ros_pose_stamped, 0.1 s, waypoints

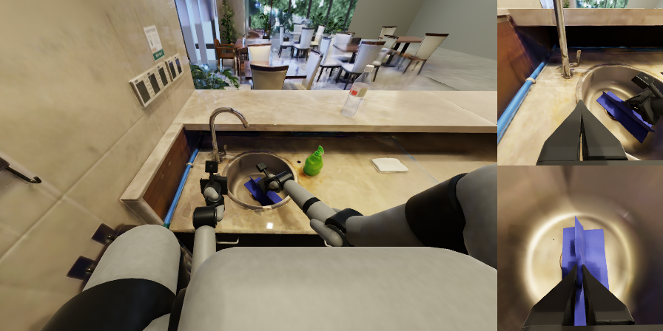R 589 -12 -54, 50 33 -80, 54 -84 -1, 8. L 505 188 118, 94 -4 -34, -4 -100 0, 0. Base. Camera 67 60 629, 70 0 -72, 0 -100 0
right_pose: {position: {x: 0.5894, y: -0.0123, z: -0.0544}, orientation: {x: -0.910, y: -0.268, z: -0.303, w: 0.093}}
right_gripper: {position: 0.0084}
left_pose: {position: {x: 0.5049, y: 0.1881, z: 0.1181}, orientation: {x: 0.820, y: -0.018, z: 0.573, w: 0.011}}
left_gripper: {position: 0.0000}
base: {forward: 0.0000, left: 0.0000, turn_left: 0.000}

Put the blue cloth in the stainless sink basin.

right_pose: {position: {x: 0.5889, y: -0.0127, z: -0.0553}, orientation: {x: -0.910, y: -0.272, z: -0.298, w: 0.095}}
right_gripper: {position: 0.0399}
left_pose: {position: {x: 0.5056, y: 0.1886, z: 0.1184}, orientation: {x: 0.819, y: -0.017, z: 0.574, w: 0.010}}
